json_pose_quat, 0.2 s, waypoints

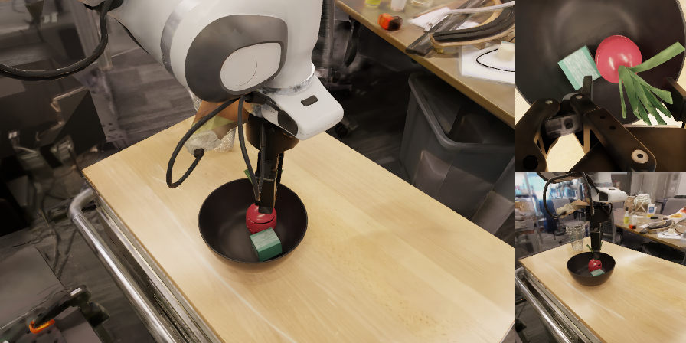R 503 -49 89, -3 1 -100, 77 64 -2, 65. Camera 211 -345 542, 48 53 -70, 74 -67 0
{"arm": {"position": [0.503, -0.049, 0.089], "rotation": [0.015, -0.424, -0.905, 0.004], "gripper": 0.065}}

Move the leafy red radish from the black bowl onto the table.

{"arm": {"position": [0.505, -0.049, 0.085], "rotation": [0.001, -0.424, -0.906, 0.001], "gripper": 0.026}}
